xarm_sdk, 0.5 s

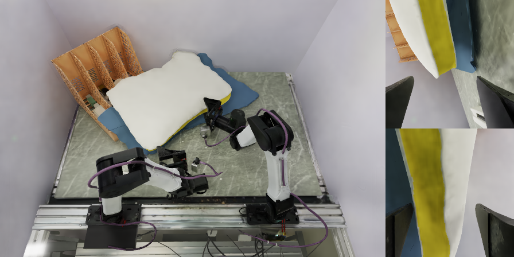R 462 -52 93, 54 84 -7, 7 4 100, 90. L 217 131 85, 92 26 -29, -28 -5 -96, 91. Camera -182 40 963, 52 -3 -85, -1 -100 4
right.set_servo_cartesian([462.4, -51.7, 93.3, 94.1, -2.2, 146.8])
right.set_gripper_position(833)
left.set_servo_cartesian([216.9, 131.4, 85.0, -106.7, 1.6, -74.9])
left.set_gripper_position(847)

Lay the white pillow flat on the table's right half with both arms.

right.set_servo_cartesian([467.5, -51.2, 101.2, 93.3, -0.9, 145.9])
right.set_gripper_position(828)
left.set_servo_cartesian([216.9, 131.4, 85.0, -106.7, 1.7, -74.9])
